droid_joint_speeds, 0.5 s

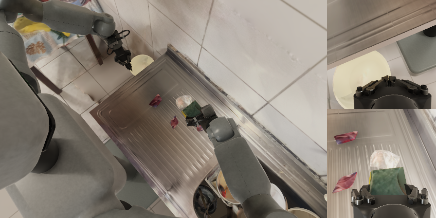R joints 46 41 -108 106 66 -19 -18, 461 -92 30, 18 47 -86, 98 -19 10, 77. L joints 149 22 -81 -88 -16 -16 42, 406 323 -47, 4 -44 -90, -93 30 -19, 4. Camera 160 -210 949, 21 24 -95, 74 -67 0

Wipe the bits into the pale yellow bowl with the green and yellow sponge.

[-0.15, 0.33, 0.20, -0.05, 0.26, -0.14, 0.25, 0.33, 0.00, 0.00, 0.00, 0.00, 0.00, 0.00, 0.00, 1.00]
